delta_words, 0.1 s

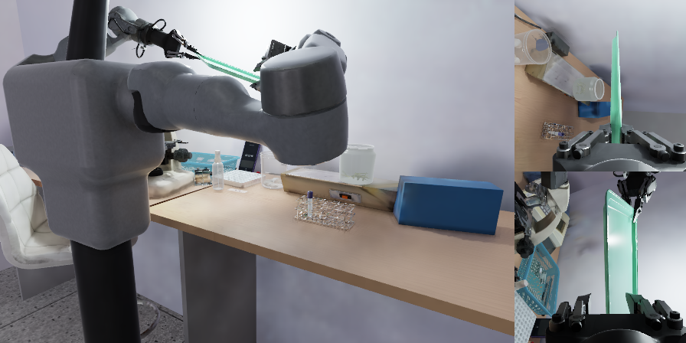R -10 -55 975, -45 10 89, 22 -95 22, 46. L -182 -129 1103, 90 40 -14, 39 -91 -12, 12. Camera 336, 0 22 98, 100 0 0

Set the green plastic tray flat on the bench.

R left 9 down 2 away 11 ccw 1 close 1 L tipaway 0 close 12
